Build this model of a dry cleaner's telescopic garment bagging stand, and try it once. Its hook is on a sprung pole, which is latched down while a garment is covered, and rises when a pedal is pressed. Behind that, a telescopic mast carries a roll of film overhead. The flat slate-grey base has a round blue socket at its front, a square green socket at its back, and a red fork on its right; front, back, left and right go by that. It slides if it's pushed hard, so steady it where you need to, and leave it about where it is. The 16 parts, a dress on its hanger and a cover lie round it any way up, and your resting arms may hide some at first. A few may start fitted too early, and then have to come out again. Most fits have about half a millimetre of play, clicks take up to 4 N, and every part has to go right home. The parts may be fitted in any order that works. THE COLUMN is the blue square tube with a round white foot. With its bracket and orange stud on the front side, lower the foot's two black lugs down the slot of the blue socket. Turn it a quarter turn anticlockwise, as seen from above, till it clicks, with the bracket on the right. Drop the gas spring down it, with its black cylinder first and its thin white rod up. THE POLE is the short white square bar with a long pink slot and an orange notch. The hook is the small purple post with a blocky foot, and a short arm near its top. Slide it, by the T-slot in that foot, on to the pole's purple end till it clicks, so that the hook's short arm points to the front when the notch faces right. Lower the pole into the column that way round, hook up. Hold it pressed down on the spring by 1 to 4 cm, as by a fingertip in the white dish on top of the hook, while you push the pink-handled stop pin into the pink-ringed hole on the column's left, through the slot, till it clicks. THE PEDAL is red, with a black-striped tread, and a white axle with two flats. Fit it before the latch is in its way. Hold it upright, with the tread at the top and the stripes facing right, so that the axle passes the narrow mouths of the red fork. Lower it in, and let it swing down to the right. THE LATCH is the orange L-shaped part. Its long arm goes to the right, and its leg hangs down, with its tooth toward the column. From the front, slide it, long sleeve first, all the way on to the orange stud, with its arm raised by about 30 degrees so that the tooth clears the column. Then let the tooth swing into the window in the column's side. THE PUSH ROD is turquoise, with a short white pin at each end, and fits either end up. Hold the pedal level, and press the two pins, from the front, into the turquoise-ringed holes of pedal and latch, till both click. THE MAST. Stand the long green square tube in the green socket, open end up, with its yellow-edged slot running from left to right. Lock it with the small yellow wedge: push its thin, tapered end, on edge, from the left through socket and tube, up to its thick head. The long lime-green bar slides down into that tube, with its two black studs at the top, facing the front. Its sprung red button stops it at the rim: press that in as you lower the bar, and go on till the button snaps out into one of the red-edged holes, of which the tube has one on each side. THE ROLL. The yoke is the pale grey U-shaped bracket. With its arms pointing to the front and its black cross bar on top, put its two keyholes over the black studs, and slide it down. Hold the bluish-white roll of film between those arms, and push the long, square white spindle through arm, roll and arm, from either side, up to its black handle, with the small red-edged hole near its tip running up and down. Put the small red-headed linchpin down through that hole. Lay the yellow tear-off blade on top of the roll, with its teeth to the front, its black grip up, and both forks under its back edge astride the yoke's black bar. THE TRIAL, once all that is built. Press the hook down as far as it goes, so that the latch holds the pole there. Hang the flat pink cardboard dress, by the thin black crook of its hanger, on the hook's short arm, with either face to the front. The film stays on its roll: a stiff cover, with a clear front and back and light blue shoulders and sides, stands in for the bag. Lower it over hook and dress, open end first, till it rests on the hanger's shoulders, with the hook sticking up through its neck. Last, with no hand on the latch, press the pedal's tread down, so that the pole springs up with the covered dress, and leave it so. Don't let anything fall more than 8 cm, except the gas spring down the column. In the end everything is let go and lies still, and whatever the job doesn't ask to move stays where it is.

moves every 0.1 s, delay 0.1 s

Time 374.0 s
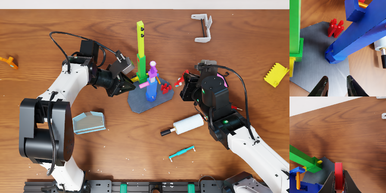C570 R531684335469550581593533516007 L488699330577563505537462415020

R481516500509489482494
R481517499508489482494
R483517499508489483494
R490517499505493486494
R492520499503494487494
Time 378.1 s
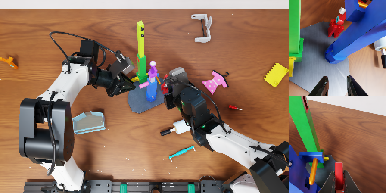C570 R517692335461541582590500543007 L488699330577563505537462415020

R501502499
hold
hold
hold
R500501500
hold
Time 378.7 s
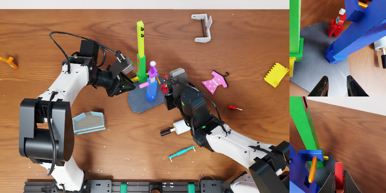C570 R517693334461541582590500543007 L488699330577563505537462415020

R500503500
R500503500
R501503500
R501502500
R501502500
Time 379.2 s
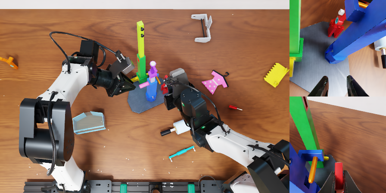C570 R517693334461540583590500543007 L488699330577563505537462415020

R501502500
R501502500
R501502500
R501502500
R501502500
R501502500
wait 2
R501500500
R500499500
R501500499
hold
R502500498
R502501497
R503501497
R503501496
R503501496
R503501495
R503501496
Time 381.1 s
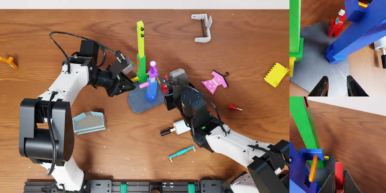C570 R517693334460540583590500543007 L488699330577563505537462415020

R503501496
R502501497
R502501497
R502501498
hold
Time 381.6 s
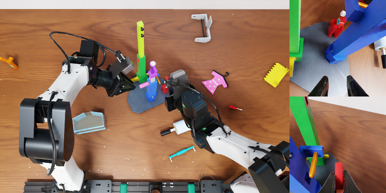C570 R517694333460540582590500544007 L488699330577563505537462415020

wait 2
R499499500
R497499501
R496500502498500499494
R496501503496501498494
R497500505495501498494
R498501507495502498494
R498502507496501498494
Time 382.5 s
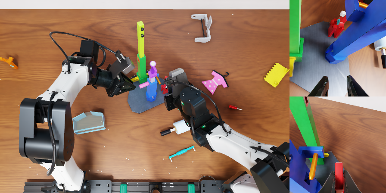C570 R517694334461544581590499544007 L488699330577563505537462415020

R498504507496501498494
R498504507496501499494
R498505507496501499494
R498505506497501500494
R498504505
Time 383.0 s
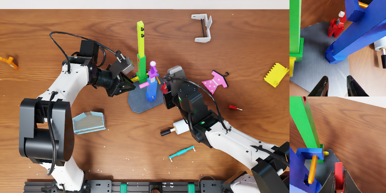C570 R516694335463549579590498544007 L488699330577563505537462415020

R499504505
R499504505
R499504505
R498502503
R498499503
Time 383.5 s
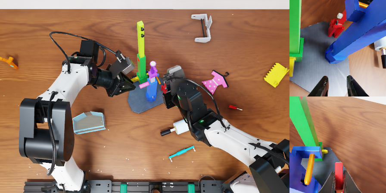C570 R517696335463551578590498543007 L488699330577563505537462415020

R499497502
R499497502
R499496502
R499497502
R499497502
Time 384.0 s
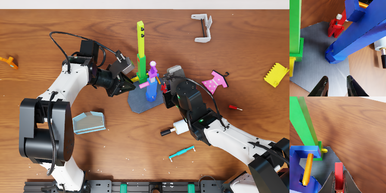C570 R517697335464551578590499543007 L488699330577563505537462415020

R499497502
R499496501
R499496501
R499496501
R499496501
R499496501
R499497501
R499497501
R499497501
R499497501
R499497501
R499497501
R499497501
R499500501
R500503501
R499506500
R498509499
R498509499
R498509497
R499509497
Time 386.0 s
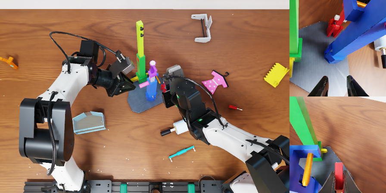C570 R516697336464551578590499543007 L488699330577563505537462415020

R499509496
R500509496
R500509496
R500508496
R500509496
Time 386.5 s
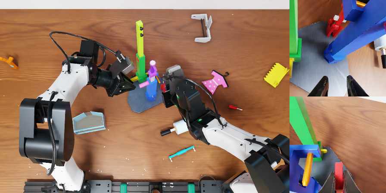C570 R516697336463550578590499543007 L488699330577563505537462415020

R500508496
R500508496
R500509495
R500508496
R500508496
R500508496
R501508496
R502508496
R503507496
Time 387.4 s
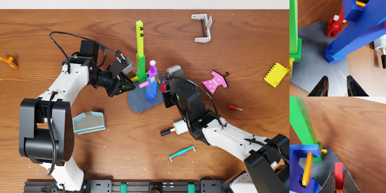C570 R516697336463550579590500543007 L488699330577563505537462415020

R503507496
R503507496
R503507496
R503507496
R503507496
